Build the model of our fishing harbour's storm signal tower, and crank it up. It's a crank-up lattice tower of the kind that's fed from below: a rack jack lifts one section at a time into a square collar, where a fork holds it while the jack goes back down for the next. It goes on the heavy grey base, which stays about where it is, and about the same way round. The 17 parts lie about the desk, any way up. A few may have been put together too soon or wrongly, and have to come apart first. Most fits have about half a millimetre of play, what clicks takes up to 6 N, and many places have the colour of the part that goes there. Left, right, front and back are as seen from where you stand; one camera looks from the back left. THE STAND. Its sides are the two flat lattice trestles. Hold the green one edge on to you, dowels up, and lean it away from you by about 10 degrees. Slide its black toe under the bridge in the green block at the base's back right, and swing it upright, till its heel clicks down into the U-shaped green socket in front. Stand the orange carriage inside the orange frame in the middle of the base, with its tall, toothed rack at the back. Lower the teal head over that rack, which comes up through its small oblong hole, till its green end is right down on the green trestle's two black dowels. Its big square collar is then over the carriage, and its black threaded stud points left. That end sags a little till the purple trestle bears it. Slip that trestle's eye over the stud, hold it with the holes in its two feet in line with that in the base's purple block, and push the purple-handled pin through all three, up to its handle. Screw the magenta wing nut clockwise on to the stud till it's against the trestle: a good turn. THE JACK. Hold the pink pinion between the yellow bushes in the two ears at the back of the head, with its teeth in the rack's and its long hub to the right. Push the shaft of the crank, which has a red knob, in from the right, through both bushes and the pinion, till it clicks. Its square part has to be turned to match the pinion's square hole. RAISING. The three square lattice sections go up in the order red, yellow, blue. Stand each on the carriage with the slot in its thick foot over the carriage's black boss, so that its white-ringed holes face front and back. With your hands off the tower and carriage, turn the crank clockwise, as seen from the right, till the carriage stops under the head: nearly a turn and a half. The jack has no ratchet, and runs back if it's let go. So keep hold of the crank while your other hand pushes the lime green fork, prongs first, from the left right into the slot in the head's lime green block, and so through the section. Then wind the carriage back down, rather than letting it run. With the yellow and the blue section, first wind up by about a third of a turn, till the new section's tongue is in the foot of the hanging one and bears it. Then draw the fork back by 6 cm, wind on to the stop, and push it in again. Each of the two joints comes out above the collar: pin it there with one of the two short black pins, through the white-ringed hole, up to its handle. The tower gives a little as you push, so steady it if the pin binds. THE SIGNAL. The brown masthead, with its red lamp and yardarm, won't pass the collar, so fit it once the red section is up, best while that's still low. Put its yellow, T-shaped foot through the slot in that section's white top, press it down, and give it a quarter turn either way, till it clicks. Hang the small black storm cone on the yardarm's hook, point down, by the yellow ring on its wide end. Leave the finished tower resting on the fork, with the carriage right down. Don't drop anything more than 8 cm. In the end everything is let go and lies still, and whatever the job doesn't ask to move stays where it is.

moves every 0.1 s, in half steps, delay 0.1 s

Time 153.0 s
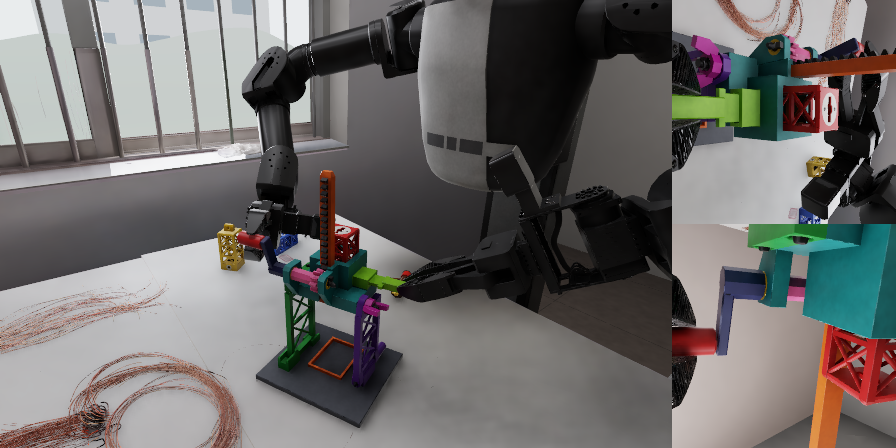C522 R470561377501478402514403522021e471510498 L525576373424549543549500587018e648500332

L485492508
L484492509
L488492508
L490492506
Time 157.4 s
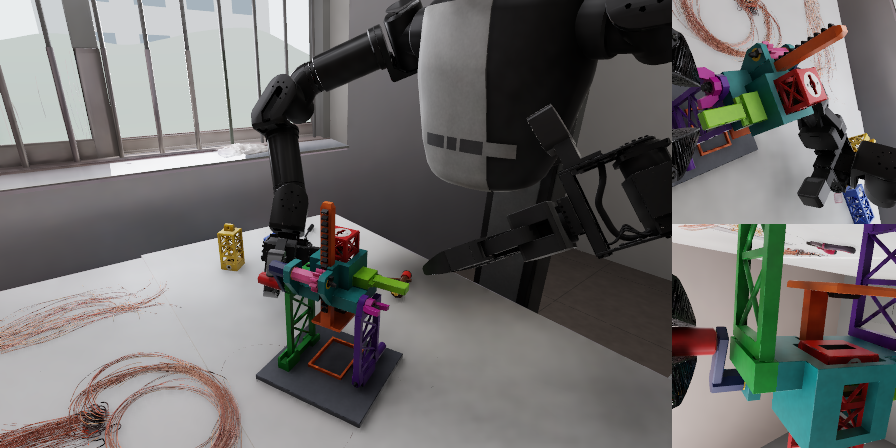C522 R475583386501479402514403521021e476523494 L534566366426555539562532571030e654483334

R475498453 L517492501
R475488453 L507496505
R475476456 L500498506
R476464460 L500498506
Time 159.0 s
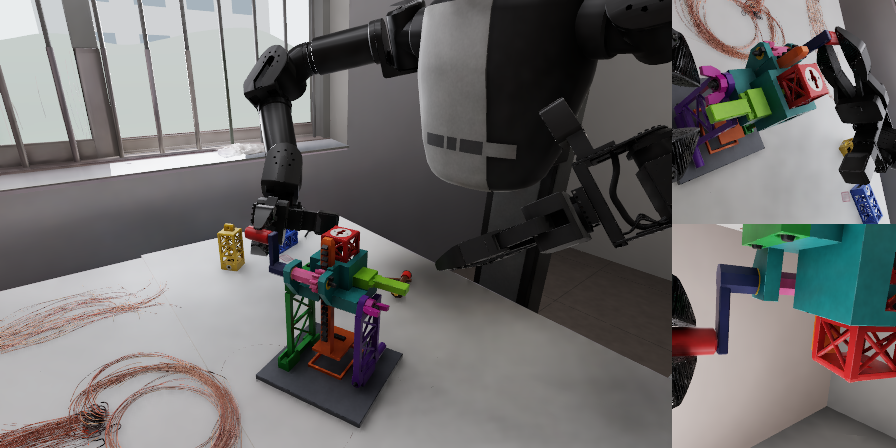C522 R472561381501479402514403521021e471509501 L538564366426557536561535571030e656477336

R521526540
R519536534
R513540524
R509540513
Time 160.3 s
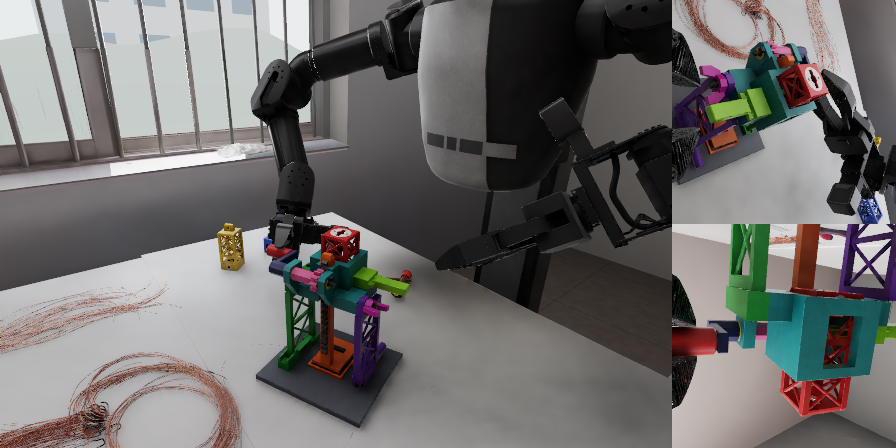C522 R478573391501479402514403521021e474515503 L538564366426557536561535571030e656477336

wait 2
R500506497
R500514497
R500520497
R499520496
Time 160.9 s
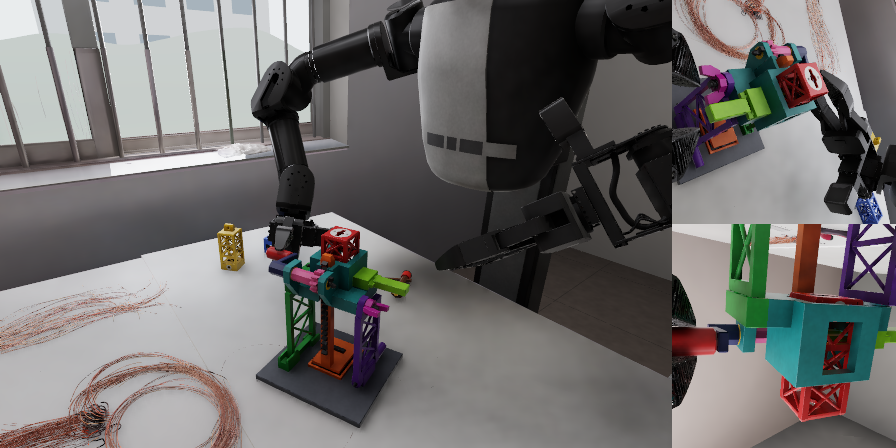C522 R478574391501478402514403522021e474516502 L538564366426557536561535571030e656477336

R498520494
R498520494
R496516493
R496514493
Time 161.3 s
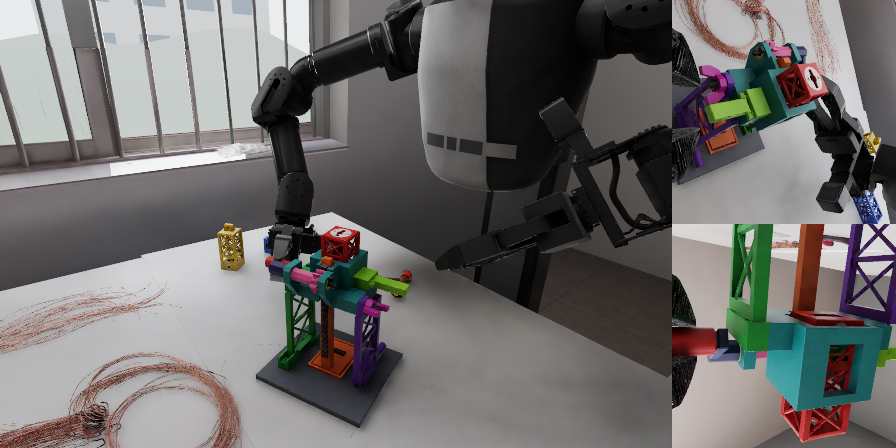C522 R478578390501478402514403521021e475519499 L538564366426557536561535571030e656477336

R499508496
R500504497
hold
hold
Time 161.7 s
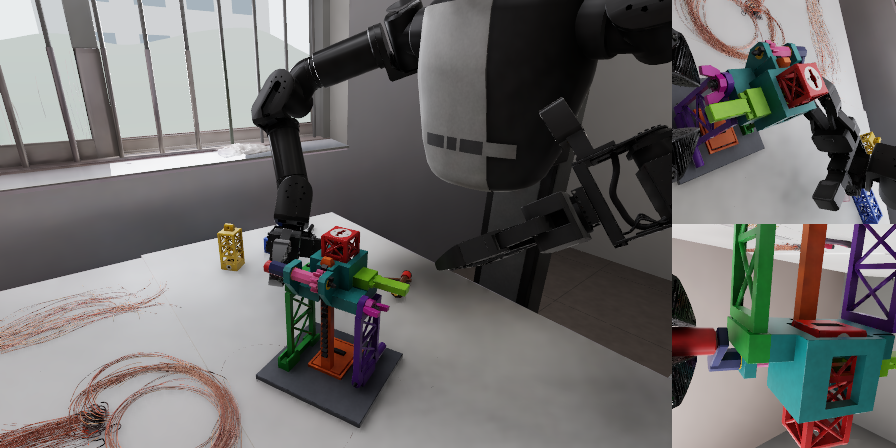C522 R477580389501479402514403521021e475520498 L538564366426557536561535571030e656477336

hold
hold
R501500502500500500514
R500500500500500500514
R500500500500500500511
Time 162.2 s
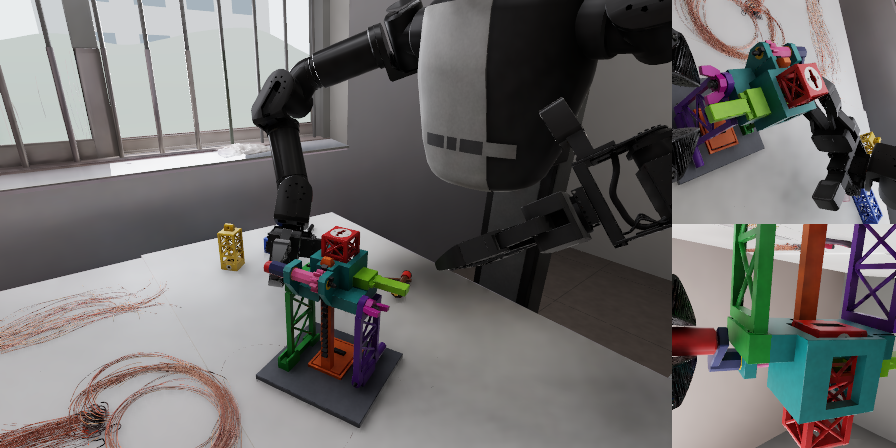C522 R477580389501478402514403521025e475520498 L538564366426557536561535571030e656477336

R501500502500500500505
R500504518
R501508534
R501514544
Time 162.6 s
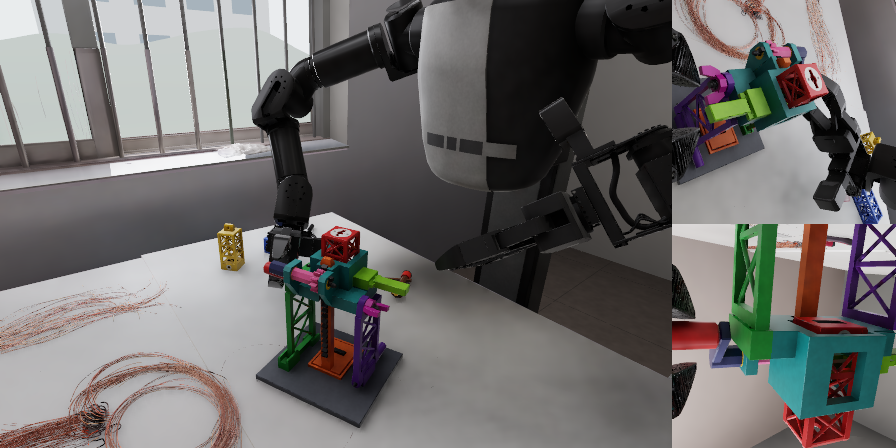C522 R477579391501478403514404522033e475520499 L538564366426557536561535571030e656477336

R503516546
R506516540507496499500
R509518535514492501500
R529522527532480506500
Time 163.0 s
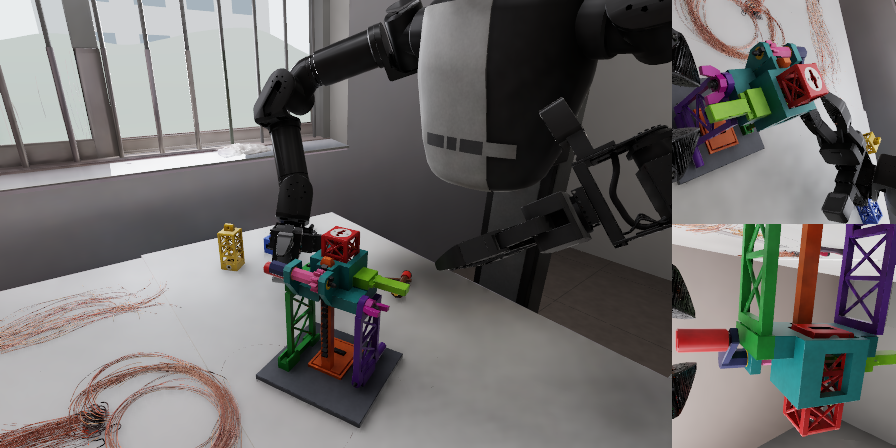C522 R478582399503481402514403519033e475517504 L538564366426557536561535571030e656477336

R547530523548470509500
R562530528557466514500
R576534532562462520500
R583530537562460523500
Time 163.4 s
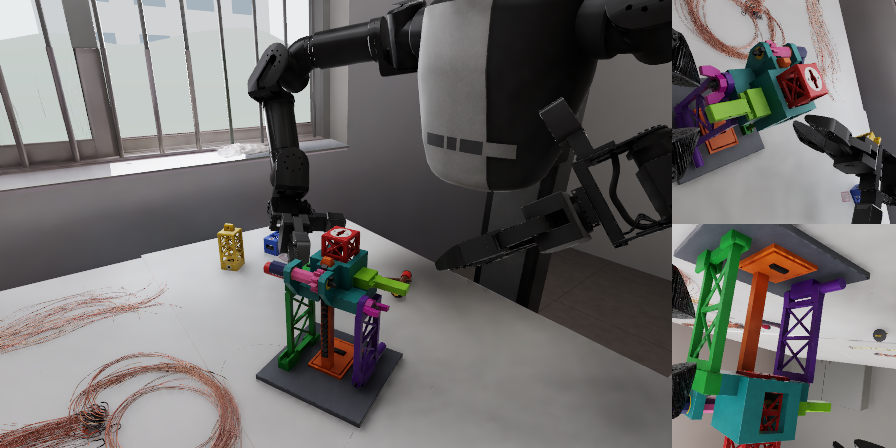C522 R490591405525520405521403485033e472504510 L538564366426557536561535571030e656477336

R584528538562460525500
R584524544561460527500
R586520547559456528500
R587520554558454529500e481454424
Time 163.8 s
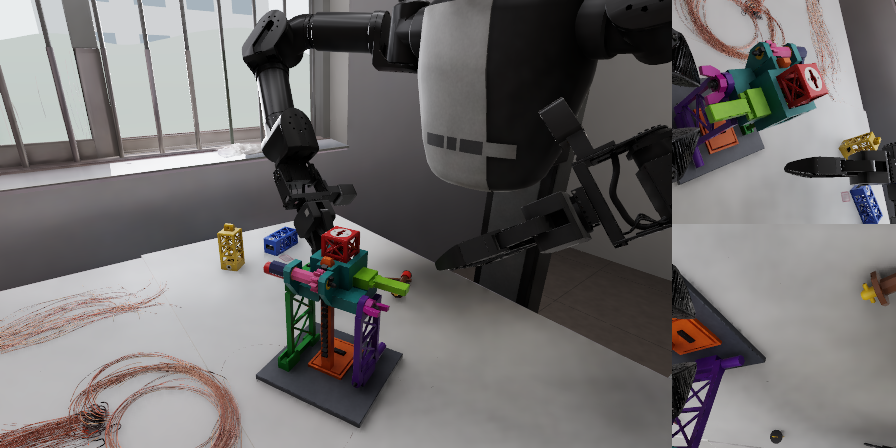C522 R507600415540566437547426452033e469489507 L538564366426557536561535571030e656477336

R588518558556452531500e483464395
R587516560553452531500
R584512560549452529500
R571510554539458524500
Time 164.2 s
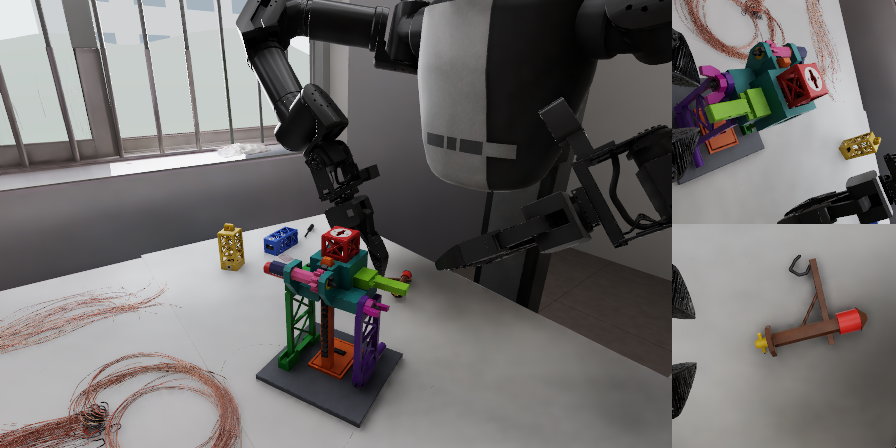C522 R524605428535592484577462448033e467482485 L538564366426557536561535571030e656477336

R561508548533464519500
R542506535523476514500
R530504522515482508500
R513502512508492503500
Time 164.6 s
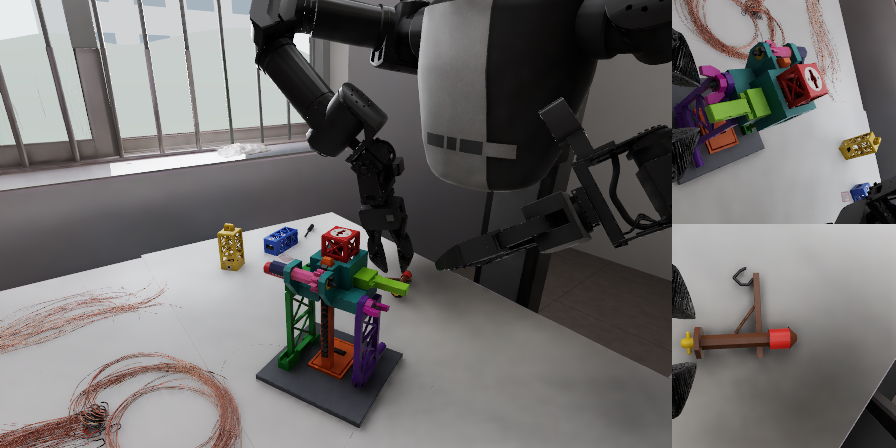C522 R535606437523597512590483461033e470482463 L538564366426557536561535571030e656477336

R504502502
hold
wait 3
R500518500
R504536502
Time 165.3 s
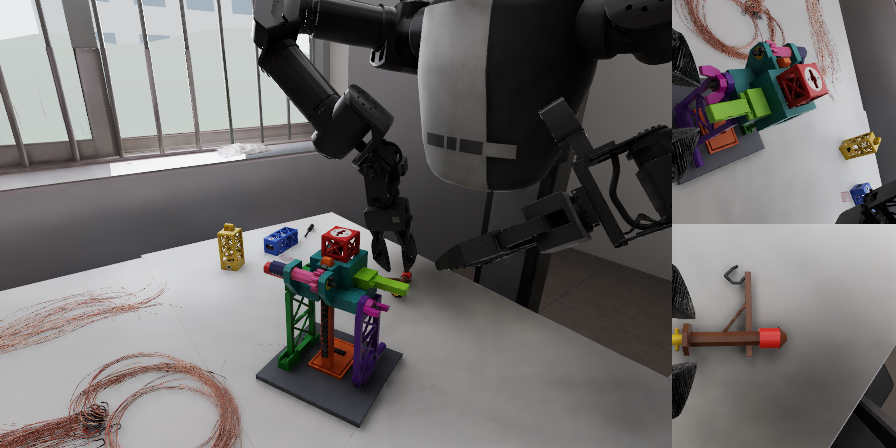C522 R536607437522596514591485463033e472483459 L538564366426557536561535571030e656477336

R507546508
R509548511
R508540509e499548508
R508532509e499544514
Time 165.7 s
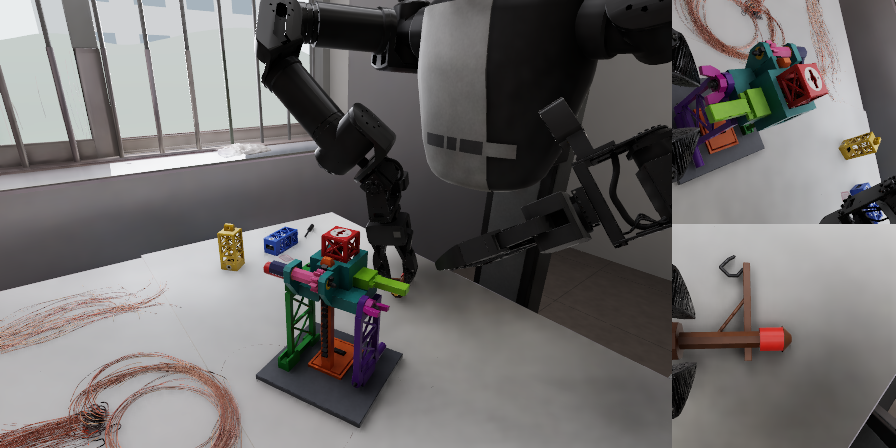C522 R537614438522597514591485463033e472489457 L538564366426557536561535571030e656477336

R507518505500502500467
R503506503500502500467
R501500502500500500476
R501498502500500500487
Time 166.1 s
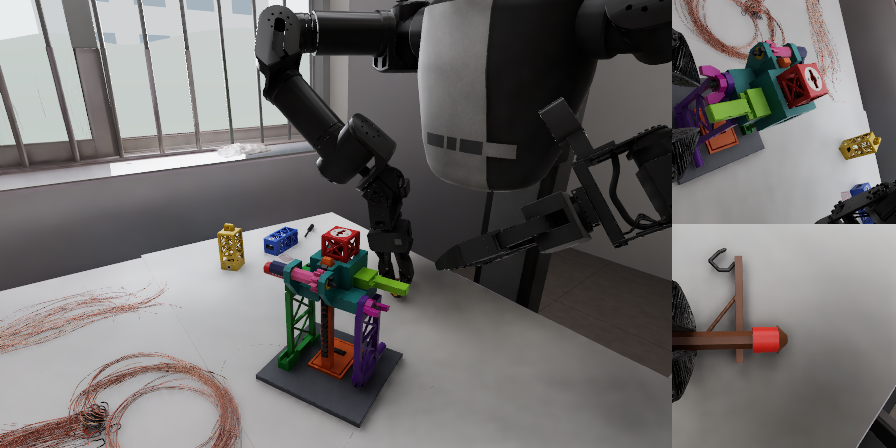C522 R538619439522597514591485462014e472495459 L538564366426557536561535571030e656477336

R501498502500500500487
R501500502500500500487
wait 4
R500484500
R500468500
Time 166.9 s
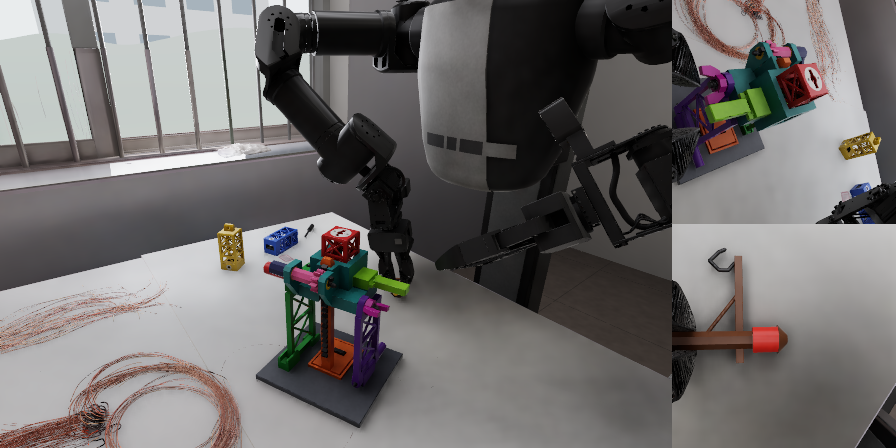C522 R538618439521597514591485462014e472494460 L538564366426557536561535571030e656477336

R497456497499506498490
R493452498499510496490
R484434500498530486490
R477416498494548478490
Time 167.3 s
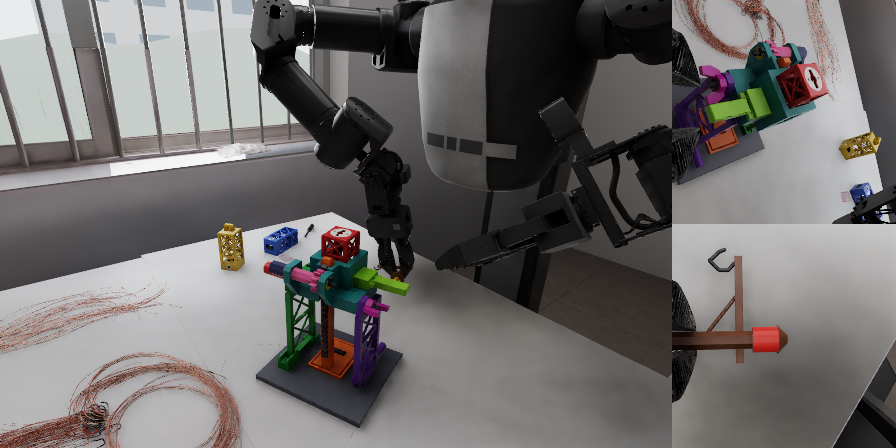C522 R538609440526596513588482455014e470488468 L538564366426557536561535571030e656477336

R463398500493564474490e483452690
R461386504492572470490e511462719
R459386499489574470490
R459388496489572470490
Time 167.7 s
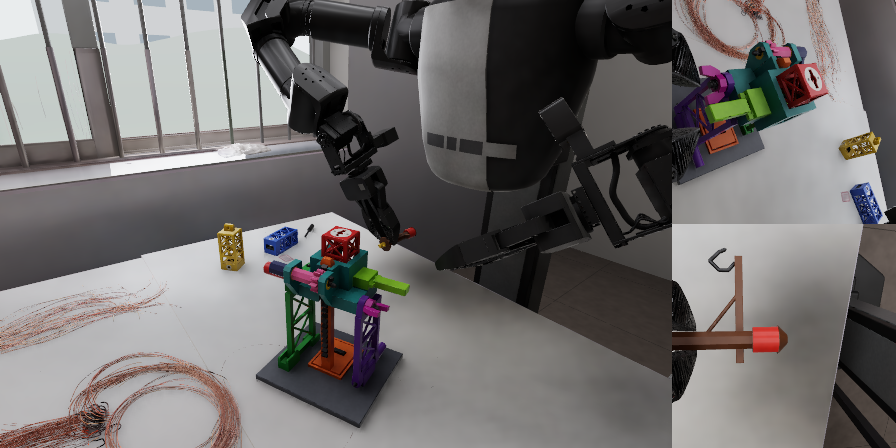C522 R531588440546588491553465423014e469481504 L538564366426557536561535571030e656477336

R459394483491570463490
R461398473490568458490
R452410451492558448490
R455416433490548437490
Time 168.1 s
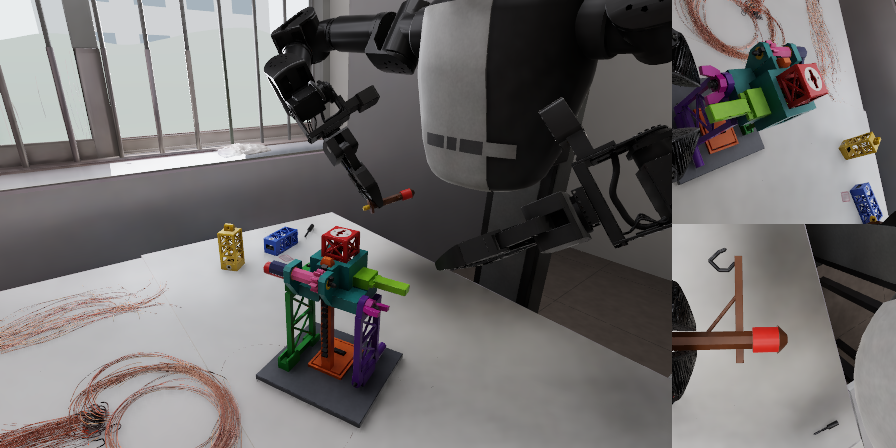C522 R525566437559571461498453412014e484486535 L538564366426557536561535571030e656477336

R445440418497530433490
R451452407499514426490
R449474396503500428490
R459486398506496431490
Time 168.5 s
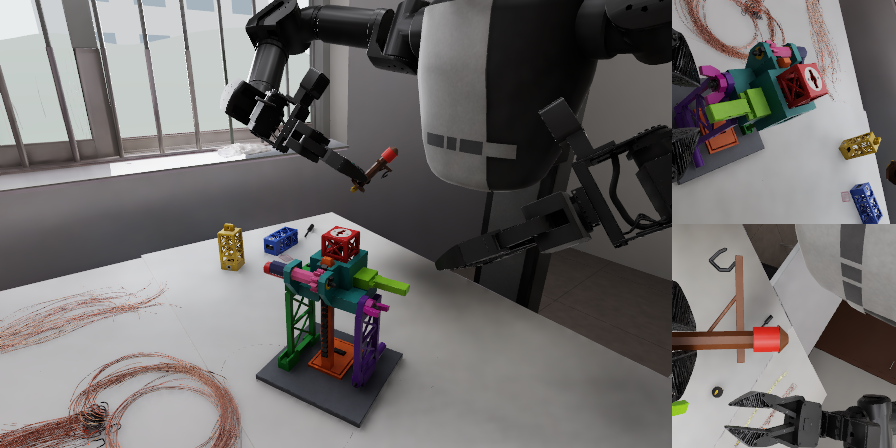C522 R515549418578531446458462418014e473483517 L538564366426557536561535571030e656477336

R479504433504496459490
R484506437502496463490
R486496448501496470490
R489500433502494463490
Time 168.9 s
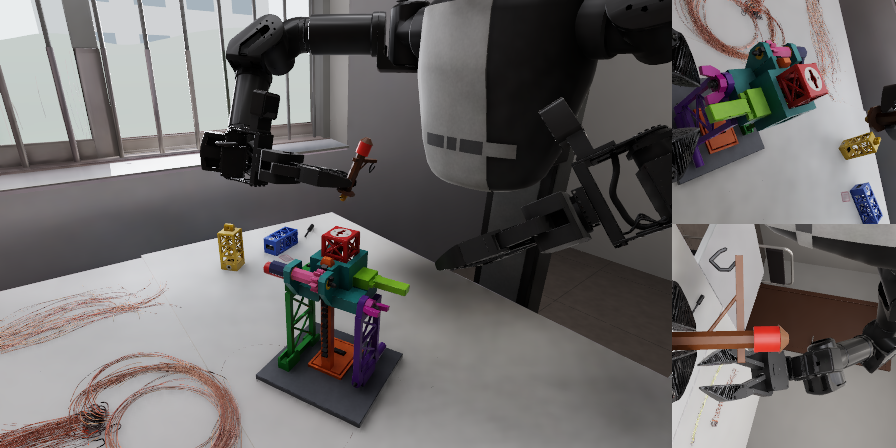C522 R510547403586504449451480415014e467495491 L538564366426557536561535571030e656477336

R485496449501496470490
R495504443502496472490
R485508434504498465490
R493508440502498472490
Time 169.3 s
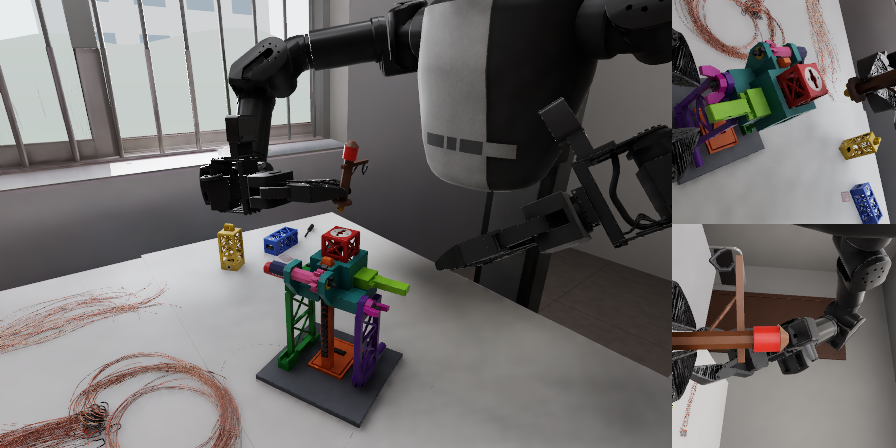C522 R507547393587488451450491414014e469506481 L538564366426557536561535571030e656477336

R496512459501500480490
R493506480501502492490
R499502493
hold
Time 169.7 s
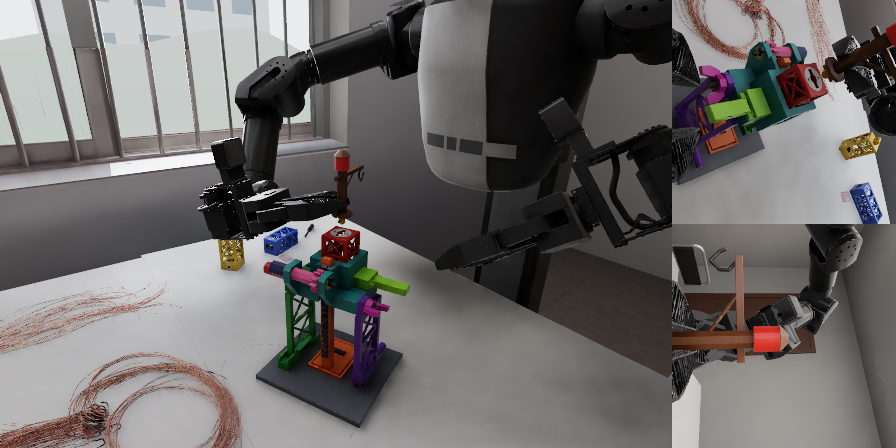C522 R506548384584475452451500413014e474515473 L538564366426557536561535571030e656477336

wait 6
R499504498
R499508498501498502490
R502512499501498504490
R503510497
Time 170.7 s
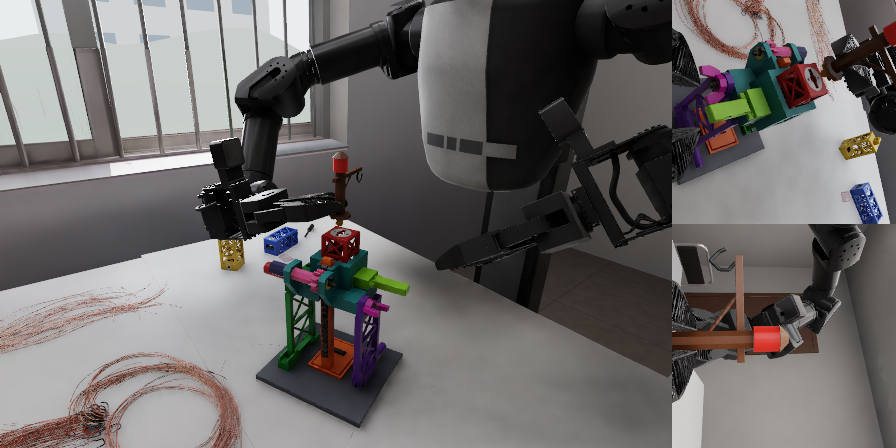C522 R505549384585476452451500413014e474516473 L538564366426557536561535571030e656477336

R503512500
R504514502
R504512502501500502490
R504508499
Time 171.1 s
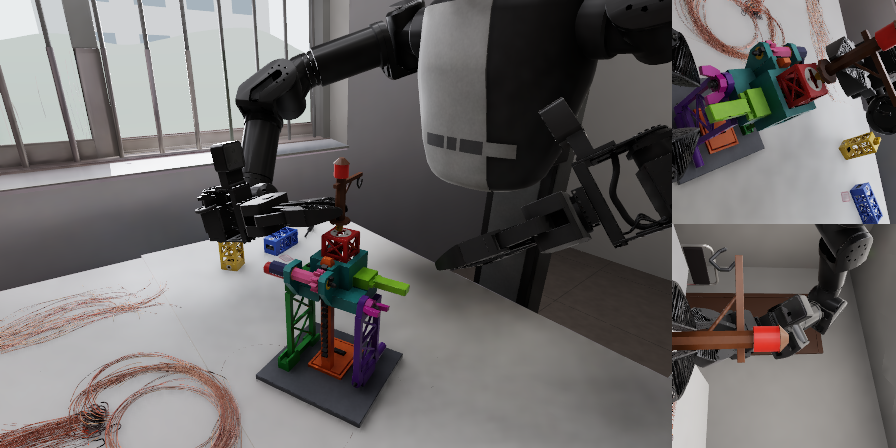C522 R505551384585478452451499413014e475517472 L538564366426557536561535571030e656477336

R503510500
R503512500
R503512500
R500512500
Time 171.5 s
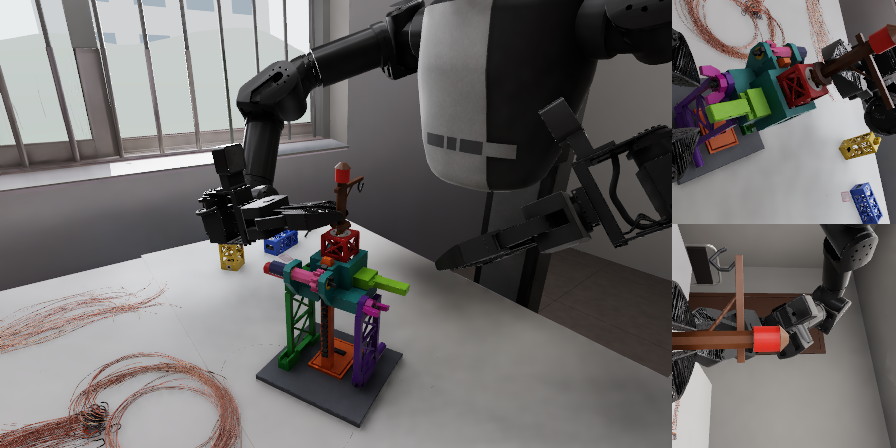C522 R506553384585478452451499413014e475518472 L538564366426557536561535571030e656477336

R500512500
R502510499
R502510499
R500510500e508516506
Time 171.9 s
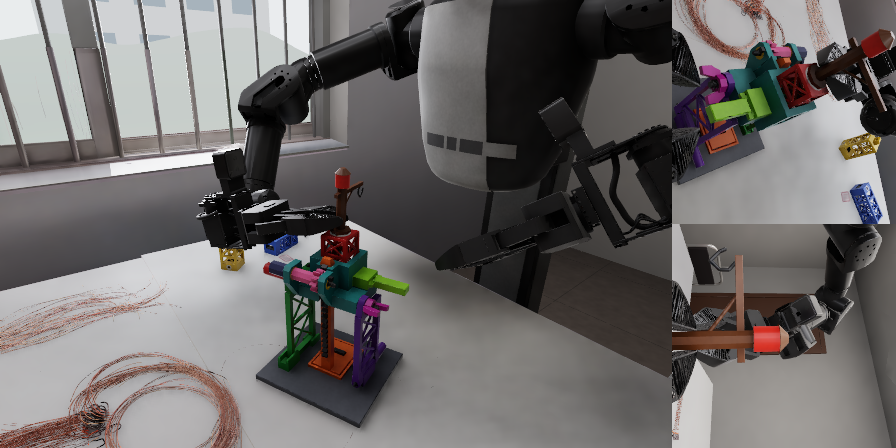C522 R506555384585478452451499413014e476519471 L538564366426557536561535571030e656477336

R500506500e505514509
R498504501
R500504500
R500504500
